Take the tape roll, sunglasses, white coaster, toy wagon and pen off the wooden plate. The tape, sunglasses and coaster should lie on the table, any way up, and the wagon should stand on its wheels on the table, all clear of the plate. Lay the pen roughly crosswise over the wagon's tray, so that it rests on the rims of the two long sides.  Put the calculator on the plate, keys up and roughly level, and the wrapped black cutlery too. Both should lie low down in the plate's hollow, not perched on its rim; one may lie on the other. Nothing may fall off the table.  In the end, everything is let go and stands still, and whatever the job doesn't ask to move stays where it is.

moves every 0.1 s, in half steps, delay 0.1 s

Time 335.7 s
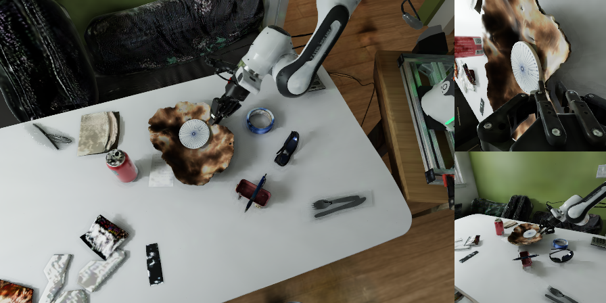C563 R486707380443571459556570544023e610603434

R487510495497502501477
R493506497497500501480
R496500498499500502489
R497496501499500502489
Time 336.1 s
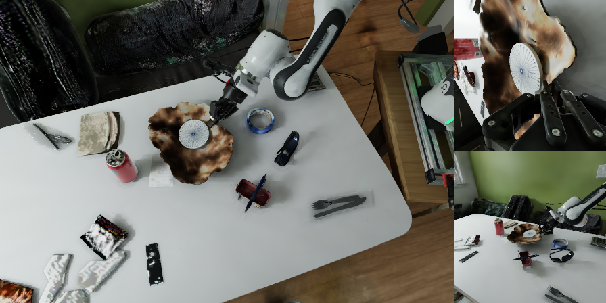C563 R484709379442571459556571543012e609606433

R499494502500500500489
R499494502
R499494502
R499494502
R499494502
R499496502
R499496502
R500496500
R500496500
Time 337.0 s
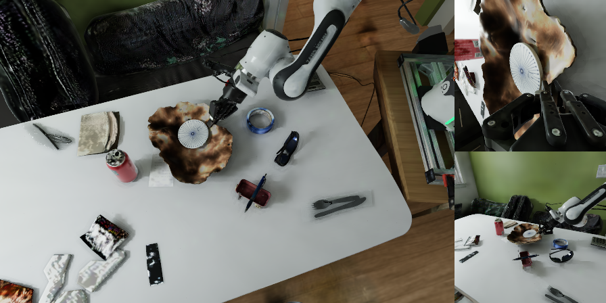C563 R484709380442570459556571543012e609606433

R501496498
R501496498
R501496498
R501496498
R501496498
R501496498
R501496498
R501496498
R501496498
R505496504500496500490
R508496508500492500490
R512496514500488500490
R512498518499486502490
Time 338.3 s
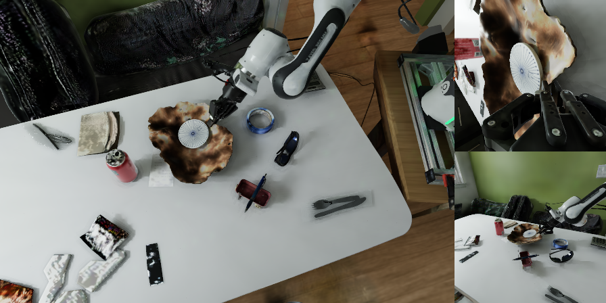C563 R484709380444571458556570544012e609606434

R510500513498490504490
R509500510496490505490
R510502506496490505490
R508500501496492505490
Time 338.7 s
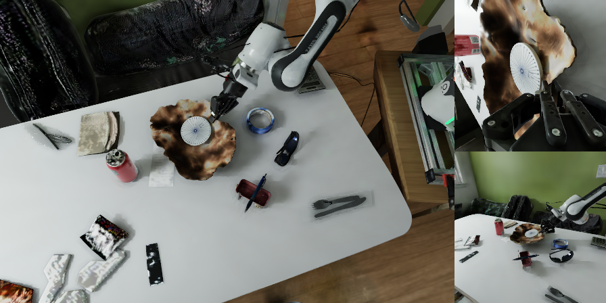C563 R486709383446572456554569547012e612607438

R509500504498490506490
R508500506498490506490
R507500503498492504490
R504500500497494503490
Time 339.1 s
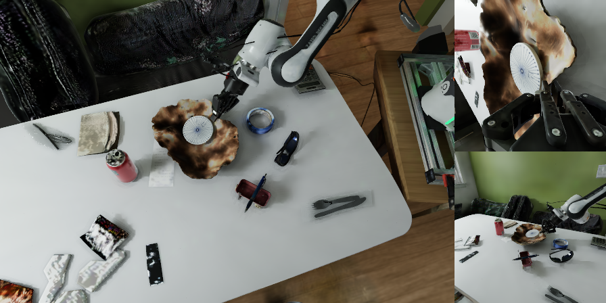C563 R487709385448572453552570550012e614608440

R502500496497496503490
R500500494
R499500493
R498502495
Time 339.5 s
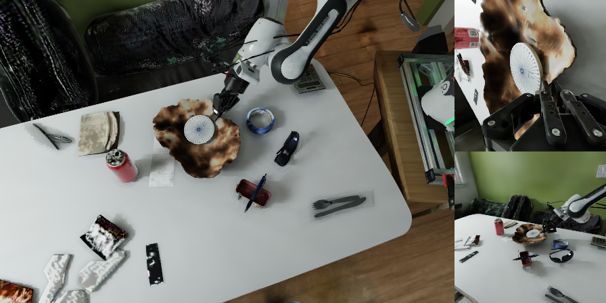C563 R488709385449572452551570550012e615609442

R498500495
R496500498
R496500500
R496498500
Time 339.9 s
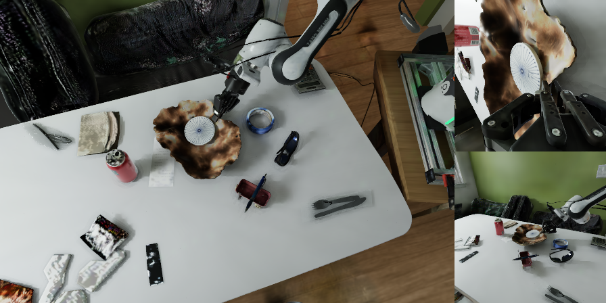C563 R488709384449571451550571550012e615610443

R496498500
R496498500
hold
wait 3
R499500497502500501514
